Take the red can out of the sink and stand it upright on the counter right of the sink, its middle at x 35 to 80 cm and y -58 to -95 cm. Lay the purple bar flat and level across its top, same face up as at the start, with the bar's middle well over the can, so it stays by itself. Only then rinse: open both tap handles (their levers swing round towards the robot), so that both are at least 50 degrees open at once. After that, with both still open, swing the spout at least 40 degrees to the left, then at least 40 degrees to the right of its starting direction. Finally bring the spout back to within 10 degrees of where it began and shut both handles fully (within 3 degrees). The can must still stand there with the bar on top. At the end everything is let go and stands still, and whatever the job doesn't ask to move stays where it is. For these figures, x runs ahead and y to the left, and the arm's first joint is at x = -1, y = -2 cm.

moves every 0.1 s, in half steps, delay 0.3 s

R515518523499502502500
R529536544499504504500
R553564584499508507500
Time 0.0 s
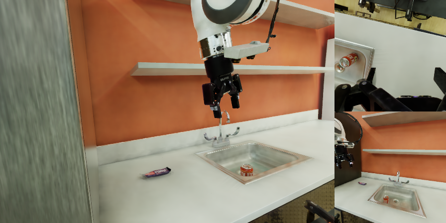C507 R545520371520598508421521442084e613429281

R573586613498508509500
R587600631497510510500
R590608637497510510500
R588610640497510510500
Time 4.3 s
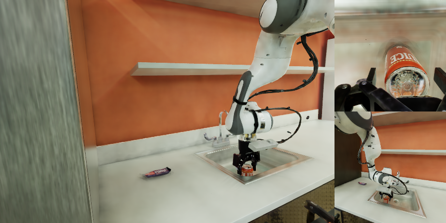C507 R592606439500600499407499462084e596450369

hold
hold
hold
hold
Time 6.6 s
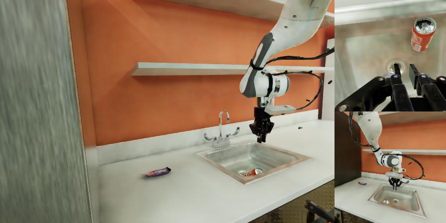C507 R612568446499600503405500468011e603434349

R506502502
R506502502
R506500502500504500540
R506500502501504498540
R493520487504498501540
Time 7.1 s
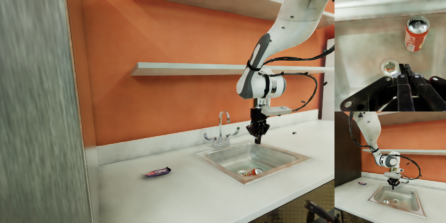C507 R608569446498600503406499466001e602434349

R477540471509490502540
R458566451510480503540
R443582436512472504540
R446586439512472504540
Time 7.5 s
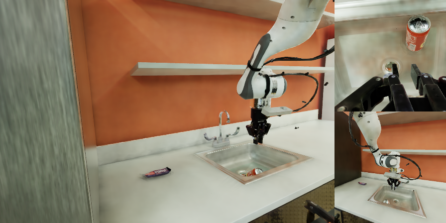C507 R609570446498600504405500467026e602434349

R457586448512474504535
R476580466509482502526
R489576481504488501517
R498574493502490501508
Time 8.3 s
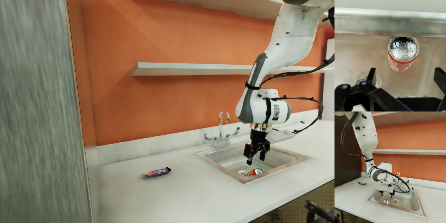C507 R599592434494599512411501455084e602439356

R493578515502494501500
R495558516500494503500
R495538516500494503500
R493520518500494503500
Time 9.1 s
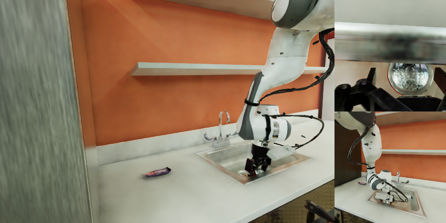C507 R600607433495599512411501455084e604449368

R496506505
R500506503
hold
hold
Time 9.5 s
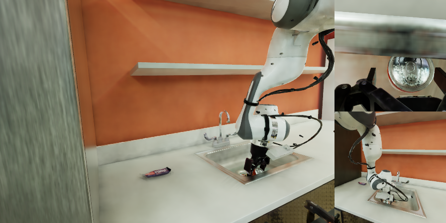C507 R599607434494599513412501453084e604449368

hold
hold
hold
R497498497500500500460
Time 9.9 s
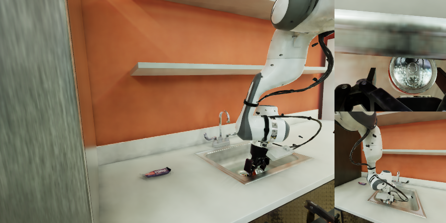C507 R599608435494599512412500452084e604450369

R494498495500500500460
R495498496500500500460
R495498496500500500460
R498496496500500500460
R498496496500500500460
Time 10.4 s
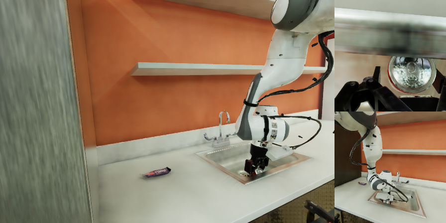C507 R599608435493599512412500452066e604450369

R498466499498500499460
R497436503498500499460
R495384506493494492490
R495336506488486486490
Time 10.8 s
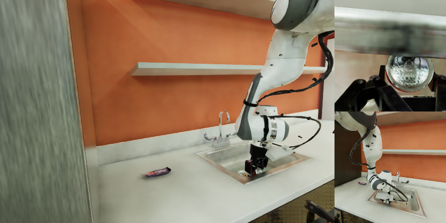C507 R599608435493599512412500452057e604449368

R508308509480476477490
R524296509476472473490
R571322514474472469490
R617354520475472467490
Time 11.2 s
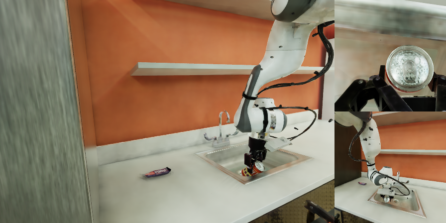C507 R599597437496599509415502447057e601444362

R658402527477476468490
R677436532475476470490
R686464537477476471490
R690480545477476471490
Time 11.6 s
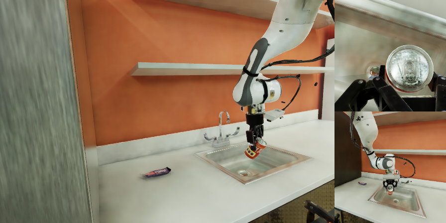C507 R607572441509600499426506433057e600435350

R689492549477474471490
R689494552474474472490
R689494555475474470490
R691490556475474470490
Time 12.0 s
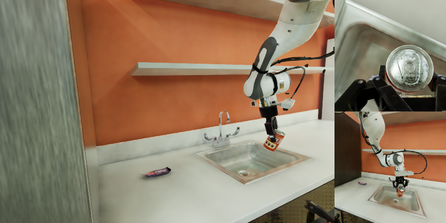C507 R633567446521597493436508423057e603437353

R691488556475474470490
R692486554475474470490
R694486556477476471490
R694488556478478470490
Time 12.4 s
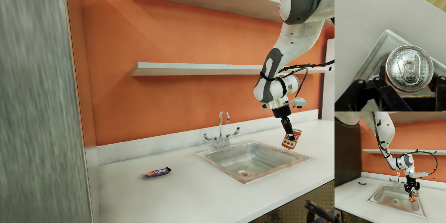C507 R659568453533593487449507415057e608445363

R678498553478478470490
R662510551478478470490
R612526539482484475490
R571536529487492482490
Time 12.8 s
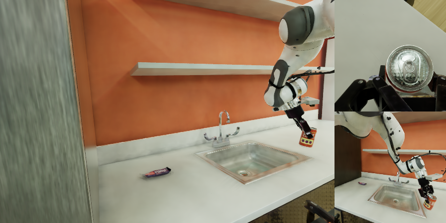C507 R686569460545588485461504408057e615456372

R542518521491496485490
R527496517494498488490
R523476513497500488490
R521466509499500489490
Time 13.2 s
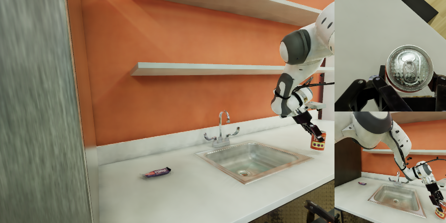C507 R701577463552584482468500405057e620467379

R520466503498502490490
R522468502498502490490
R517474498496502492490
R510482498498502493490
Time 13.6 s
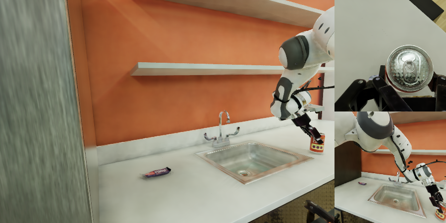C507 R701579465553583483470500405057e620470380

R501492498
hold
R496500499
hold
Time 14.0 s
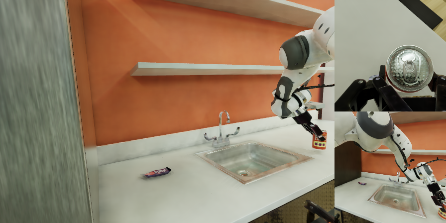C507 R704575465556581482470499405057e620470380

hold
hold
hold
hold
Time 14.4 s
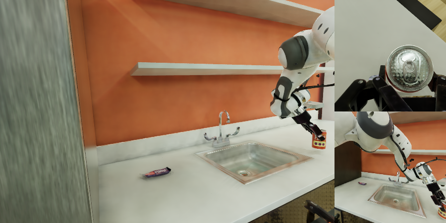C507 R704575465556581481469499405057e620470381

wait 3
R500510500
R500522500
R500530500
R499536502
R501528506
R500518510
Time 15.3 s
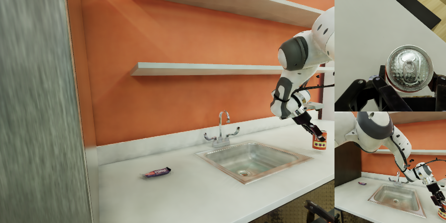C507 R704576465556580480468499405057e620471381

R502508514
R502506514
R502506514
R502506514
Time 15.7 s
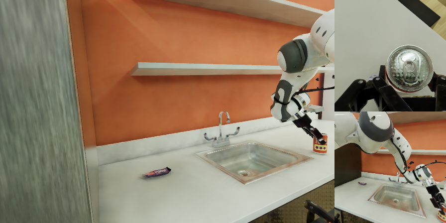C507 R704579463556580479468498405057e620472382

R501506511
R501506508
R502506504
R502506501
R500506500
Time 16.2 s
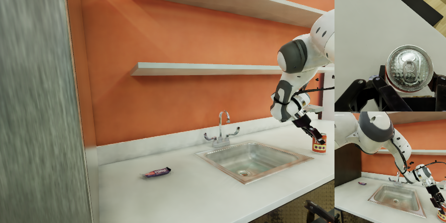C507 R704579465557580481469499405057e620473382

R501506498
R500506497
R500506497
R498506499
R497504497
R497504497
R497504497
R497504497499500502527
R497504497499500502527
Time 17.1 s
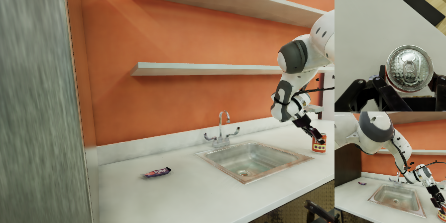C507 R704579465557580481469500405057e620473382

R497504497499500502527
R498500499500500500519
R493462505500500500511
R485428509
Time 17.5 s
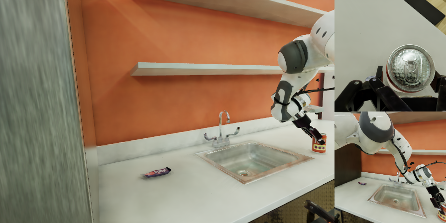C507 R704580465556580481469500405069e620473382

R468394508
R450368498
R406376483497496510500
R366394469496490517500
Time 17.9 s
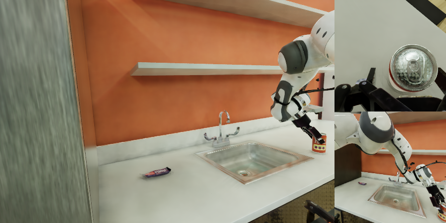C507 R704578467557581482469501405084e620472381

R331434449496486525500
R311464432496484527500
R301486422495482529500
R301496419497482529500
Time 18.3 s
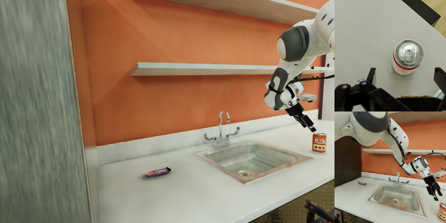C507 R693563471554583486471503404084e616463377

R304498422500482528500
R308498423502482530500
R312496424503484528500
R314496425503484528500
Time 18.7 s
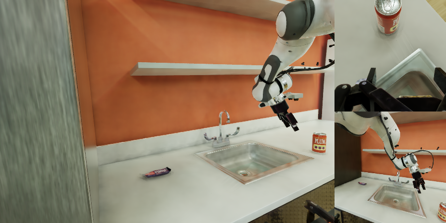C507 R665562467544589490479499402084e610451369

R316496426503484528500
R317496427503484528500
R319496429504482527500
R323498430504482524500
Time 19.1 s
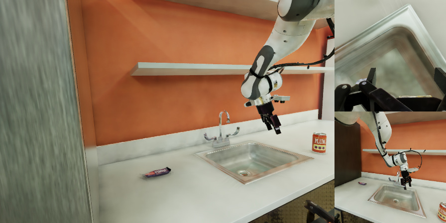C507 R637563461532595494487498401084e605443361

R325498431501480518500
R327498431500480513500
R326498435500480510500
R328498436498482509500
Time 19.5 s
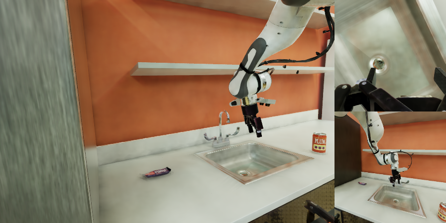C507 R609564456519598499495500400084e601438355

R328500439498482506500
R331500442498482506500
R335502444498482506500
R336504445498482506500
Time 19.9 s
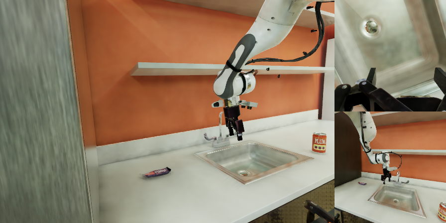C507 R581565450514599500506499400084e596437352

R337508451498482506500
R332510457498482506500
R330512463496484505500
R327514466496484505500
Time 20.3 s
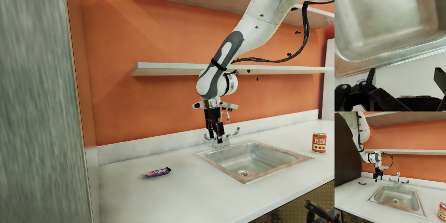C507 R554565443510600501517500401084e590437351

R329516467495484503500
R329518467495482503500
R330516469493482502500
R330516469494482501500
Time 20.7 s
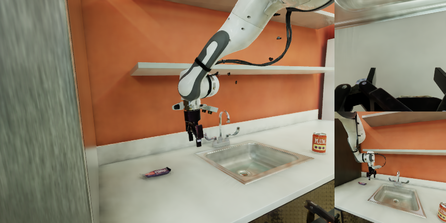C507 R527566438505600503526501403084e583440353

R332516470494482501500
R333516471496482499500
R361516478497484497500
R386516483497486495500
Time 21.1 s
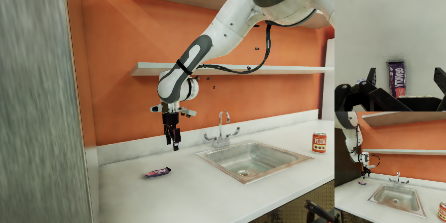C507 R499567433500600502535502406084e574446357

R434514493498490493500
R470512499499494492500
R495508503499496492500
R506504499499498492500
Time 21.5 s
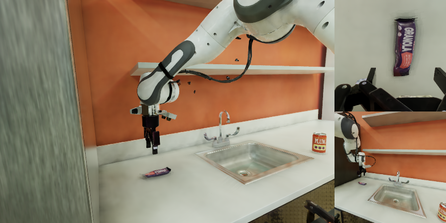C507 R477568428496600500542501409084e566454360

R508502496499498492500
R508502493500496490500
R505502494501498493500
R502502494
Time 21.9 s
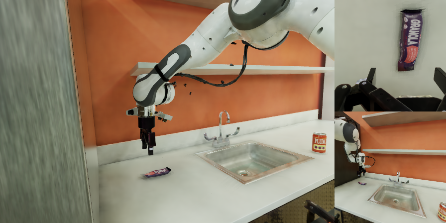C507 R474569429496600499542501409084e563457361

R501502496
hold
R503502503
R503500503
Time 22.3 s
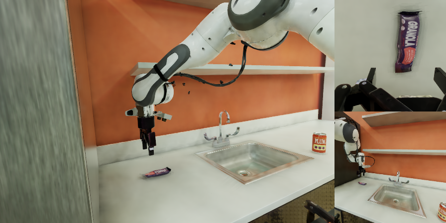C507 R475569428499600499544499410084e563457361

hold
hold
hold
hold
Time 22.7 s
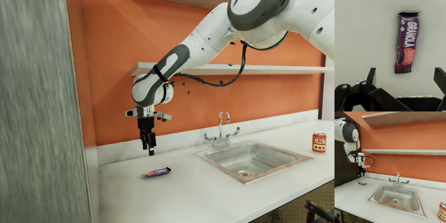C507 R475569428500600499543499410084e562457361

R512526494
R526554490
R534580486502502501500
R535596485
R527590486
R517578488
R508566493
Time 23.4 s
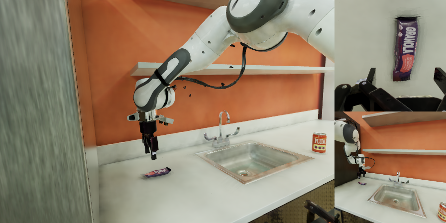C507 R478576428501600499543498410084e562458362

R501560496
R500542497
R498526499
R497510497
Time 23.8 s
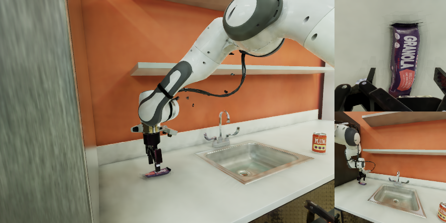C507 R481588426502600499542498409084e561462364

R496502499
hold
hold
hold
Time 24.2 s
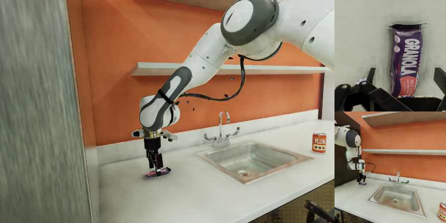C507 R481592426502600499542498409084e561464365

R503502497
R505502497
R505500497
R506496499
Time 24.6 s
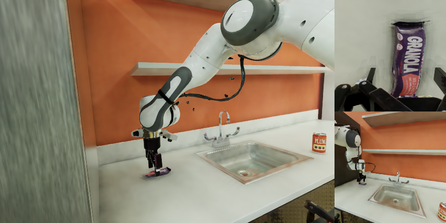C507 R480592427500600500542500409084e561464365

R504494498
R503494500
R503494500
R503494500
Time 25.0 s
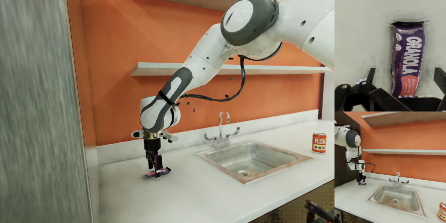C507 R480593426500600500542500409084e561464365

R504496498
R504498498
hold
hold
hold
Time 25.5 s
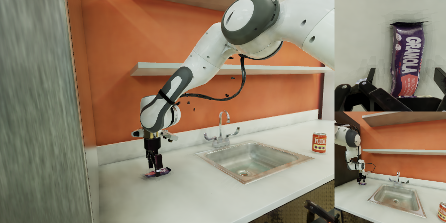C507 R481592426500600500542500409084e561463365

hold
hold
R497502500498502499460
R497506500498502499460
R497506500500500500460
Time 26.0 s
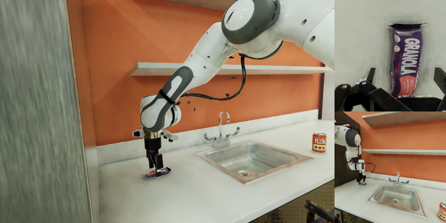C507 R481592426500600500542500409084e561463365

R497504500500500500460
R497504500500500500460
R497504500500500500460
R500474500500508500460
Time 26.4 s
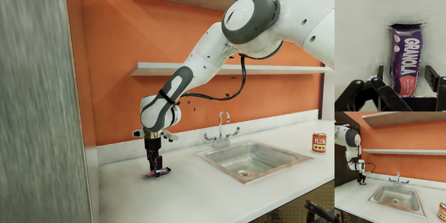C507 R481592426500600500542500409056e561463365

R502444501500518500460
R532402505498532499460
R562368506498544499490
R612368508496550499490
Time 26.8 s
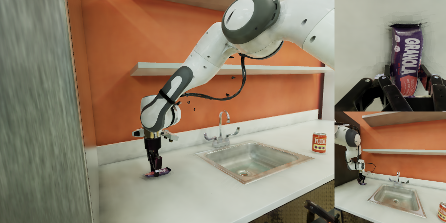C507 R481591426500600501540501408044e562462364

R647380508496552499490
R679412508494550498490
R691440505494546498490
R691462502496542499490
